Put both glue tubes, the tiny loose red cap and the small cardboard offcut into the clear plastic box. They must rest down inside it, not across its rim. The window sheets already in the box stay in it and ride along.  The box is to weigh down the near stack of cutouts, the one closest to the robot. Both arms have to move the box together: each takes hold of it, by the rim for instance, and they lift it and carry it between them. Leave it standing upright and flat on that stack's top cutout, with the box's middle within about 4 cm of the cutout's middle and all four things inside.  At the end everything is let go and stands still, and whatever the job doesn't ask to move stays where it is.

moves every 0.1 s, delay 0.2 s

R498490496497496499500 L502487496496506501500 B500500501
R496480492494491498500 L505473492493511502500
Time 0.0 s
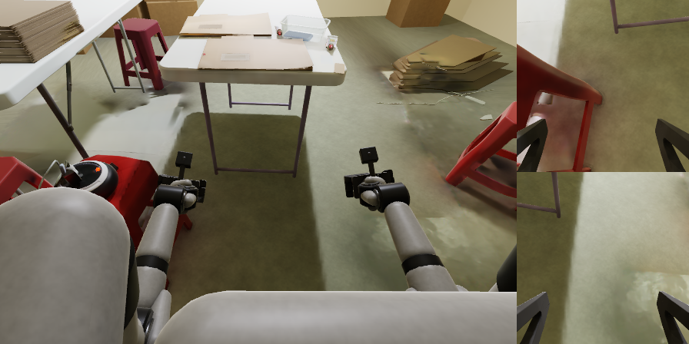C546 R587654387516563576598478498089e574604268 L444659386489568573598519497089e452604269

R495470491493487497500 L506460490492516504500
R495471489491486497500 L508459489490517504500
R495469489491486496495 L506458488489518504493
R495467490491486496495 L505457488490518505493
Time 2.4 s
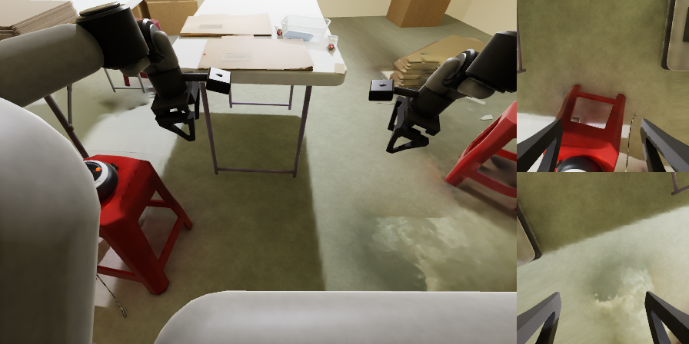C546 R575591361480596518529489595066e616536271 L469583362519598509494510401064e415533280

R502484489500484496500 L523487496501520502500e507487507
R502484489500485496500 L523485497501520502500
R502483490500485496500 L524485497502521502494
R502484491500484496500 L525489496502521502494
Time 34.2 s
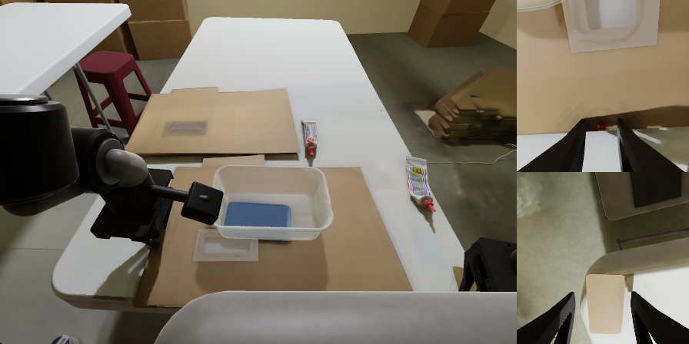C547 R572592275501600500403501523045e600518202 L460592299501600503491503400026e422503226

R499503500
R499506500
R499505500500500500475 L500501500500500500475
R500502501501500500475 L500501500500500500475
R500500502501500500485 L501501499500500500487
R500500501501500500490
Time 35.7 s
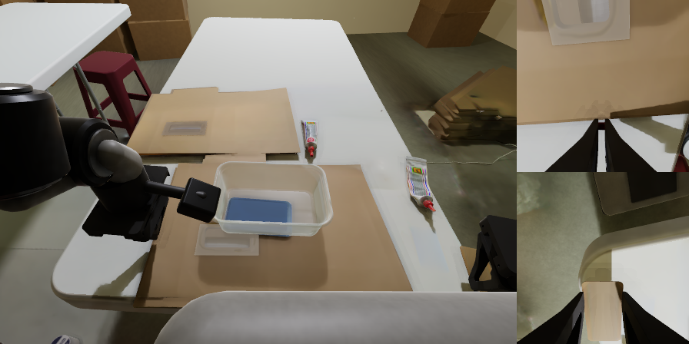C547 R572583280500600501403499523031e602514206 L459586298499600501492501400005e423504222

R502477521 L503469502
R501488511 L502481501
R501496503 L502490502
R500501498 L502495501
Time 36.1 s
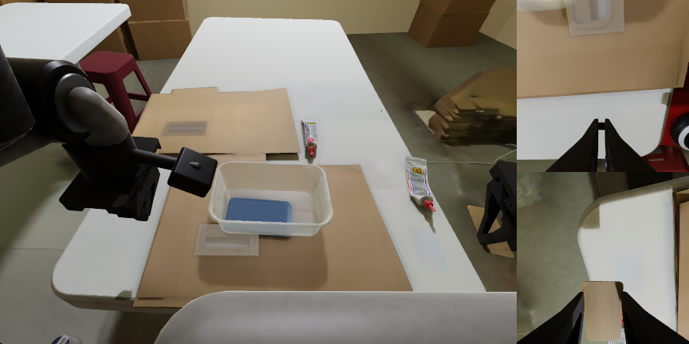C547 R572573289500600501403500523031e604509213 L460576298499600502492502400005e423505218

L502496501
L501496501
L502496501
L501496501
L500497501
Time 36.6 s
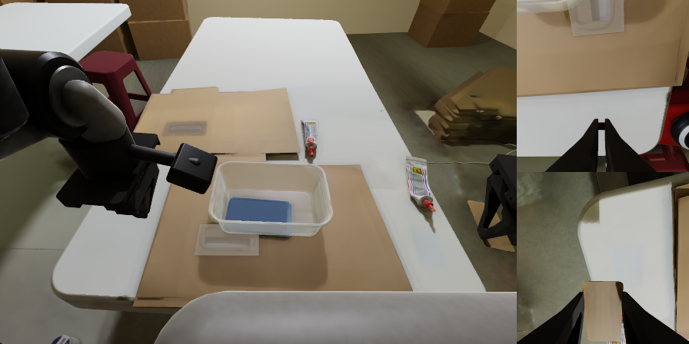C547 R572573289500600501403500523031e604508214 L460575298500600502491502400005e423505217

hold
hold
hold
hold
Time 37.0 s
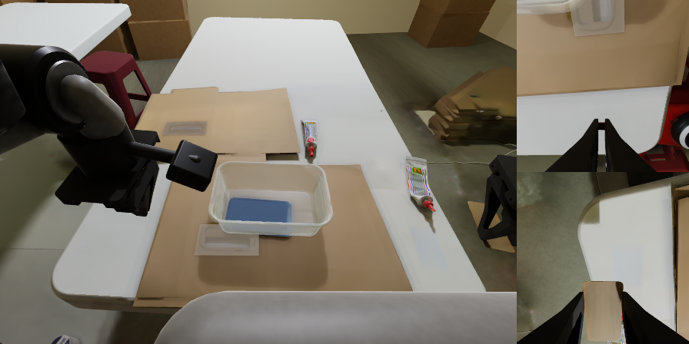C547 R572573288500600500403500523031e604508214 L460575298500600502491502400005e423504218

L506499502
L511500503
L523500507
L533501508498501500496
L528502506
L526504505
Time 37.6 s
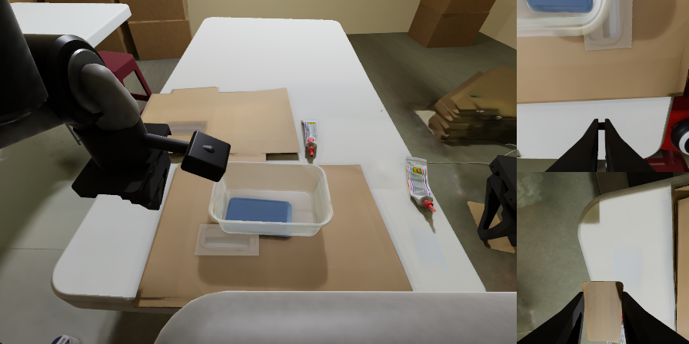C547 R572573288500600500403500523031e604508214 L468573301502600503492503400005e424500224

L531502507e516478537
L536501509e520477541
L534505509
L533508510499501502496
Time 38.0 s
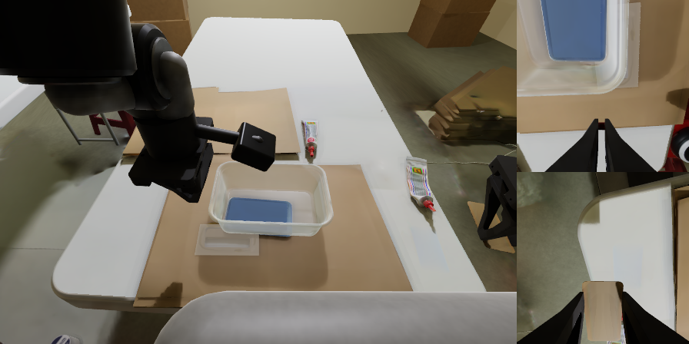C547 R572573288500600500403500523031e604508214 L480573303502600501492501400005e428493239

L523519505
L513524503
L505527499
L500528499
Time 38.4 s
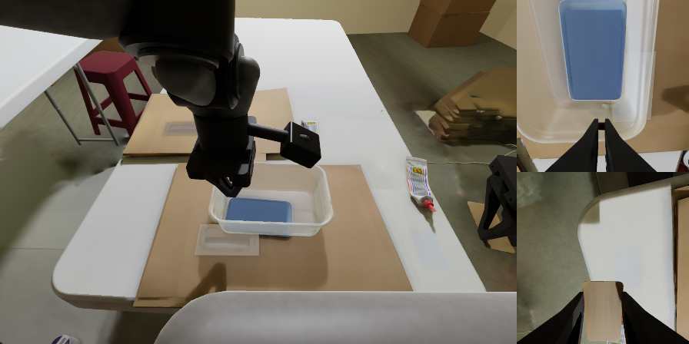C547 R572573288500600500403500523031e604508214 L490578307502600501491501400005e434490253

L498526497e506502514
L499520498e507500510
L500510499500500500514
L500504499500501500511
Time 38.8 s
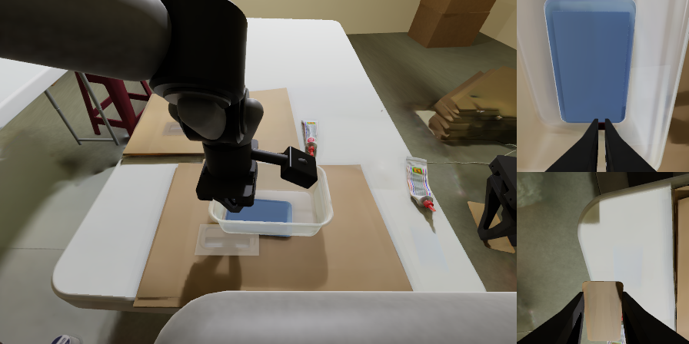C547 R572573288500600500403500523031e604508214 L490587307501600500492500400005e435491259

L499503499500500501509
L498503499
L498503499
L499503499
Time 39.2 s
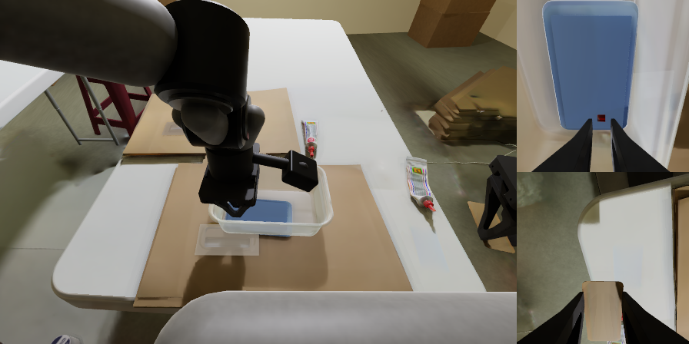C547 R572573288500600500403500523031e604508214 L491587307502600500492500400015e436491260

L499496499
L499489499
L499475500
L500465501
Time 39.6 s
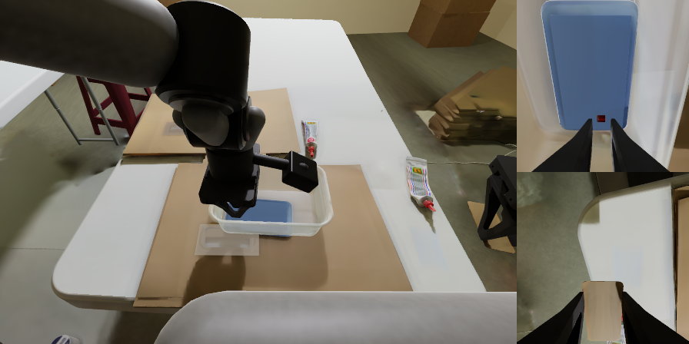C547 R572573288500600500403500523031e604508214 L490586306500600500491500400015e436490258

L501471504
L497480510502508500500
L494483515500515500500
R494500502500503500490 L490487522501517500500
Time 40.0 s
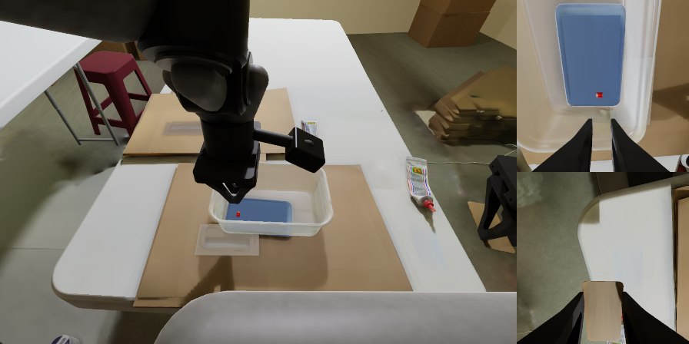C547 R572573288500600500403500523031e604508214 L491576307500600499486499401015e436488252

R487500503500505500490 L489495521501517500500
R475500506501510500490 L490501517500516500500
R465500507501512500490 L491502516499515500500
R470499506500510500490 L492501513499512500500
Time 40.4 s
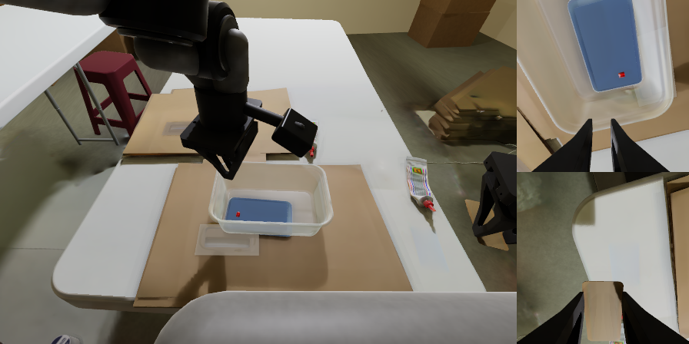C547 R568574290500600500405500532031e604508215 L488572315501600501462501407015e434489251

R470498507500510499490 L493501512499511500508
R467499509501512499490 L493500513500513500508
R465499507501510500490 L493500513500512501505
R466498509501511500490 L494499514500512501500
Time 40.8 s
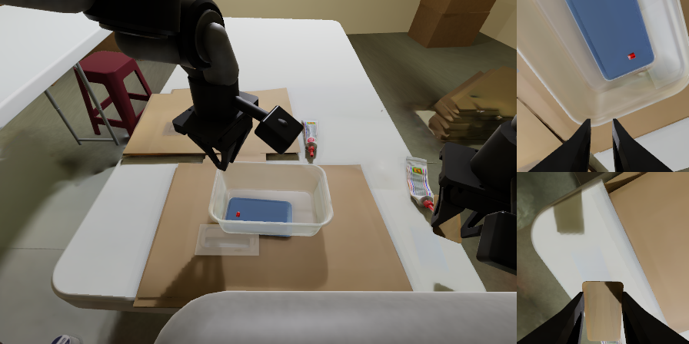C547 R556574293500600499413501549031e604505221 L485573320501600500446500416021e433491253

R464497510502513500490 L494499516500513500500
R465498507502510500490e487478527 L494500514500512500500
R465498507501510500490e481475529 L494500513500512500500
R465496513503512498490 L495499514501514501500
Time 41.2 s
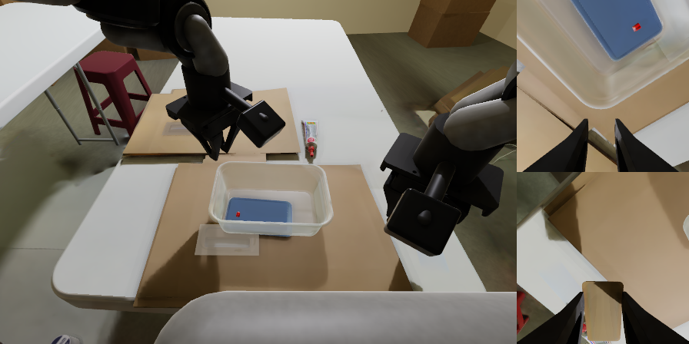C547 R542574295499600498423500563031e602499232 L482573326502600500433501426021e432492256

R467496513503511499490 L495499515501513501500
R466500508501511499490 L495500514500513501500
R464501508500513500490 L495500515500514501500
R466501507501511500490e470482534 L495501513500513501500
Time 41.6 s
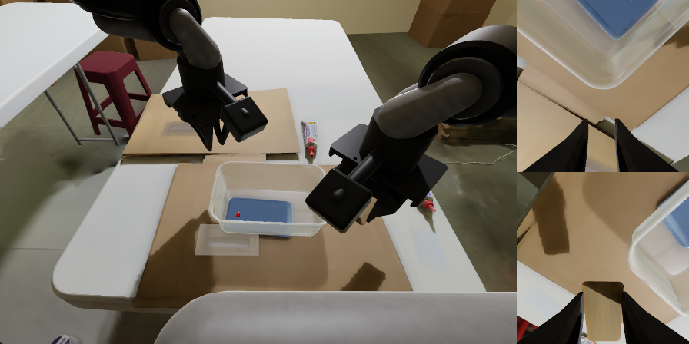C547 R530573299500600499436500577030e594491245 L480572331502600501420502440021e431494260

R467501508501511500490e466483531 L495501513500513501508
R465499510502512499490 L494500515500514501508
R466498510502510499490 L495500515500512501505
R467503508501511499490 L495501514500513501500
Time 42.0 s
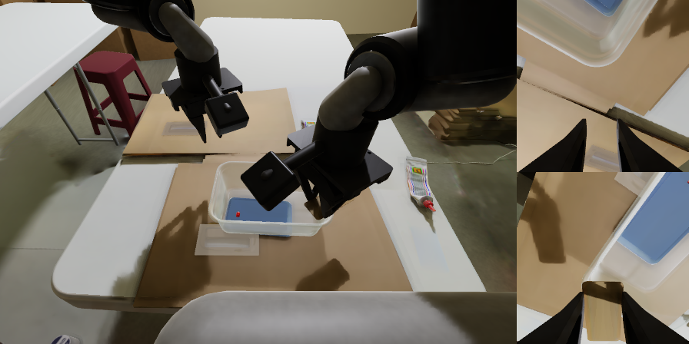C547 R516573302499600499452500588030e584486259 L478572337501600501410502456028e431496266

R465505508501513500490 L495501515500515500500
R468504507501510500490 L495501514500512500500
R478512504500507499490 L497502515500514501500
R484519504501506500490 L498501518500518501500
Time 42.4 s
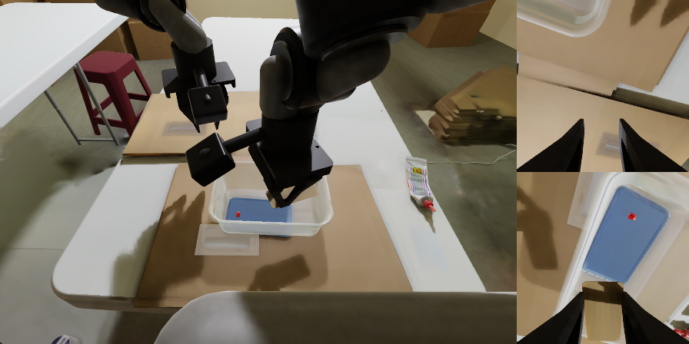C547 R503574305500600499467500594030e572485271 L475572342501600500404501472028e432500272

R489524502 L505501521500519500500
R495526500 L511504519500518500500
R500522501 L526504511500513500507
R499515501 L536503504500506500507
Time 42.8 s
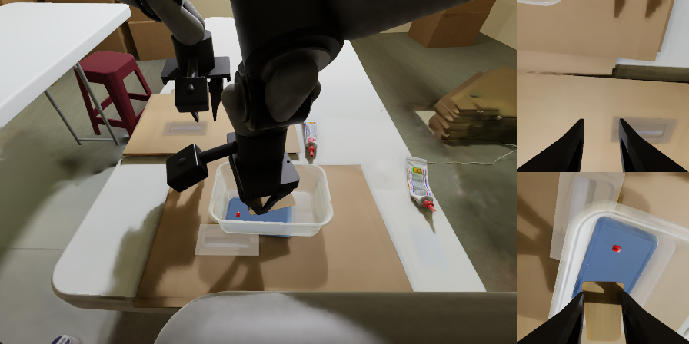C547 R500583306499600500473500596030e565488279 L476573349501600500400501497028e436503281

R499510501 L537502501500504500500e510506513
R499506501500500500514 L536501499e510505512
R499502501500500500511 L537501498
R499500501501500500508 L539502497
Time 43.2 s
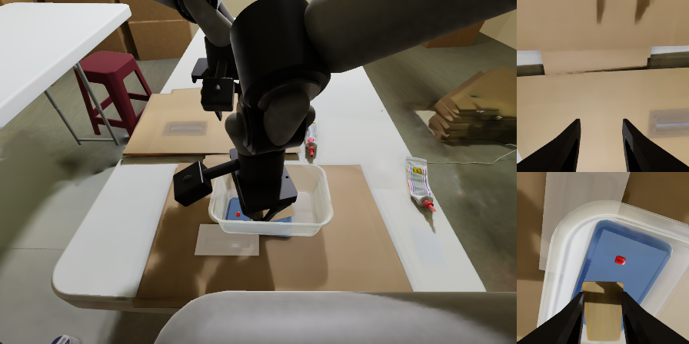C547 R500588306500600500473500596032e564491283 L489573351501600501400501503034e440506287

L526502497
R499496500 L525501497
R499492500 L530502498
R499490500e504499498 L532502498
